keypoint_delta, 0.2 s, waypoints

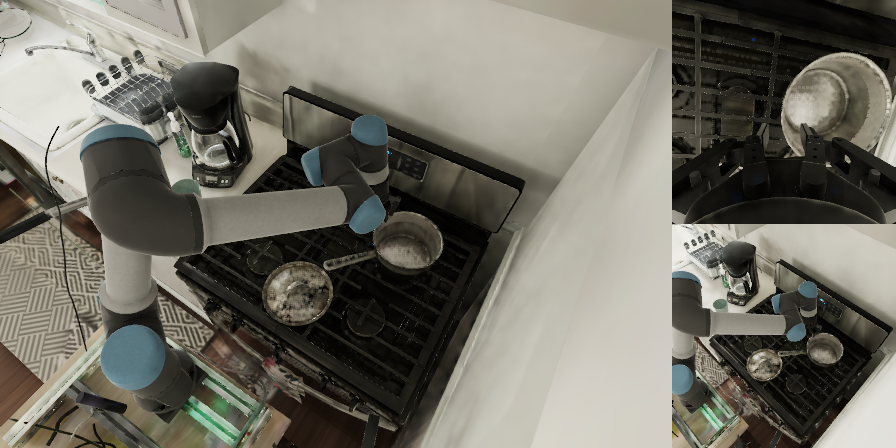R 114 845 628, 13 99 -6, 91 -14 -39, 38. Camera 1036, 1 82 58, 100 -1 0

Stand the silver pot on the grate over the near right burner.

R504531500504499498496501501
